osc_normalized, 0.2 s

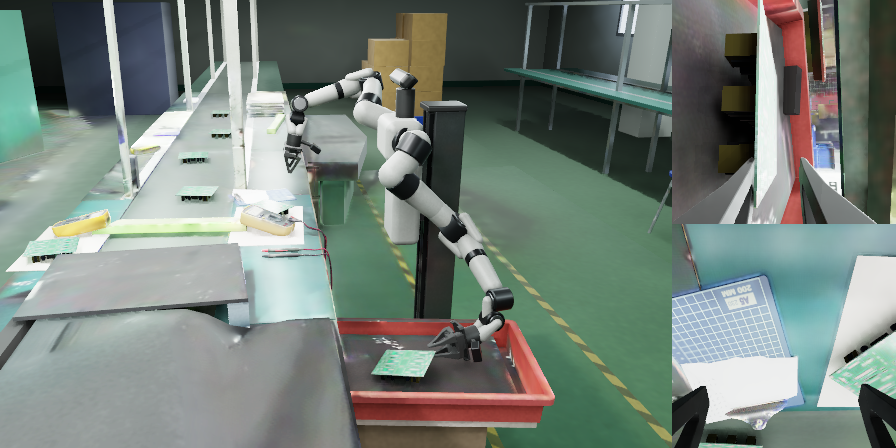R 357 -394 140, 18 1 -98, -3 100 0, 89. L -20 479 -162, 96 18 -20, 23 -12 97, 26. Camera 367 1867 725, -8 -94 -34, -100 8 0

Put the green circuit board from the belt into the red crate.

[0.000, 0.000, 0.000, 0.000, 0.000, 0.000, -0.98, 0.011, 0.003, 0.008, 0.000, -0.011, 0.000, -0.27]
